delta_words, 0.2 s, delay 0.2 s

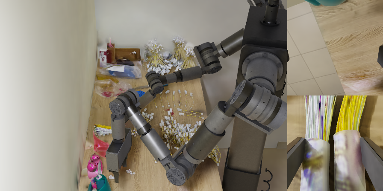R -139 1335 1625, -69 73 -6, -8 1 100, 46. L -87 1175 1165, 1 100 -2, 29 2 96, 80. Camera 1361, 0 58 82, 100 0 0

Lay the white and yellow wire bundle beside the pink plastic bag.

R left 1 down 1 away 2 tipaway 1 open 20 L tipaway 0
